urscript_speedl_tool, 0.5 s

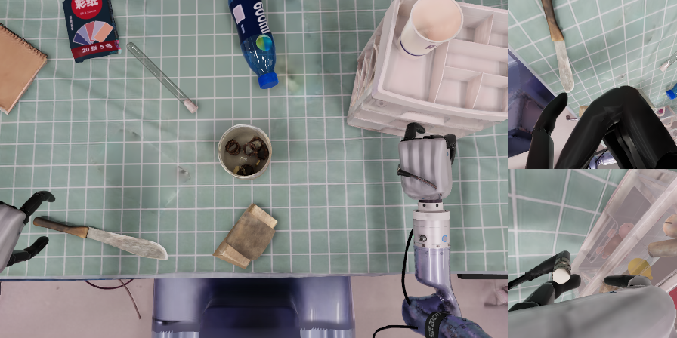R 314 724 135, 31 75 58, -36 -47 81, 30, tips 1 95 118, -12 122 145, -13 78 80, -33 85 79, -50 86 72. L -361 630 -17, 46 88 12, 25 -26 93, 64, tips 18 86 130, 35 139 146, 29 86 80, 43 86 70, 61 88 61. Camera 801, -2 99 11, 100 2 0

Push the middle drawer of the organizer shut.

speedl(in_tool([0.013, -0.034, -0.031, 0.00, 0.01, 0.00]), a=5) # right
rq_move(171) # right
set_thumb([0.000, 0.000, 0.000]) # right
set_index([0.000, 0.000, 0.000]) # right
set_middle([0.000, 0.000, 0.000]) # right
set_ring([0.000, 0.000, 0.000]) # right
set_little([0.000, 0.000, 0.000]) # right
speedl(in_tool([0.000, 0.000, 0.000, 0.00, 0.00, 0.00]), a=5) # left
rq_move(79) # left
set_thumb([0.000, 0.000, 0.000]) # left
set_index([0.000, 0.000, 0.000]) # left
set_middle([0.000, 0.000, 0.000]) # left
set_ring([0.000, 0.000, 0.000]) # left
set_little([0.000, 0.000, 0.000]) # left
